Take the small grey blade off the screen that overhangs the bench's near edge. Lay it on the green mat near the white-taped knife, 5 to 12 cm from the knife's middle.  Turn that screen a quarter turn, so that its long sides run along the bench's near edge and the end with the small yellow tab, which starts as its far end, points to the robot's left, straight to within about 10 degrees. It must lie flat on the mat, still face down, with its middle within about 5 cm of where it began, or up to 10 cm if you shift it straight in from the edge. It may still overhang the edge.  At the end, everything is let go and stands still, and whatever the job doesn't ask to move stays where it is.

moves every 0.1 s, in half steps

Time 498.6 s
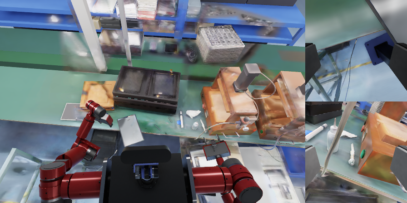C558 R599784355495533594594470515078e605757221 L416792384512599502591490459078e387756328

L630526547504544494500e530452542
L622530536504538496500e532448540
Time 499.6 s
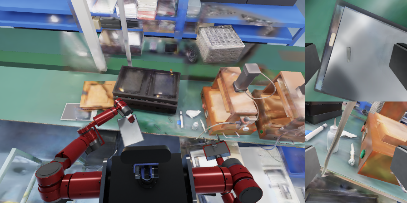C558 R599784355495533594594470515078e605757221 L452807402514599509565498424078e401732342

L497502518504502502500e510486504
L502498506e504494502
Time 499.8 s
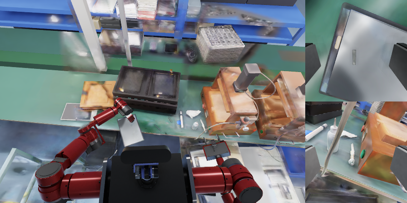C558 R599784355495533594594470515078e605757221 L452808404513599510565499424078e403731342

hold
hold
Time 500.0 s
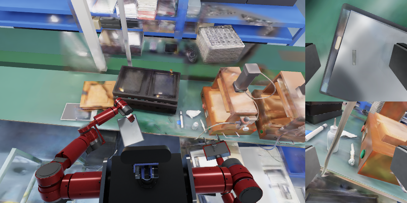C558 R599784355495533594594470515078e605757221 L452808404513599511565499424078e403730342

hold
hold
L498506498500502500460
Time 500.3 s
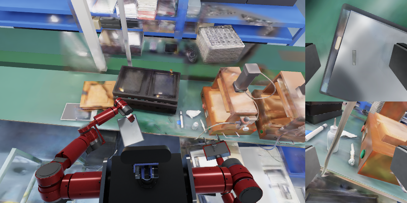C558 R599784355495533594594470515078e605757221 L452808404513599511564500423069e403730342

L496512498500502500460
L496514498500500500460
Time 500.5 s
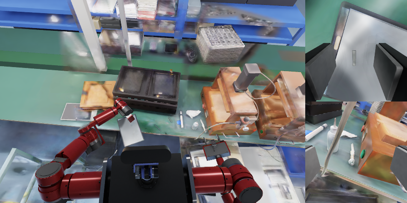C558 R599784355495533594594470515078e605757221 L452809404514599511564500423042e403731342

L496510498500500500467e509526488
L496510500500502500482e511528487
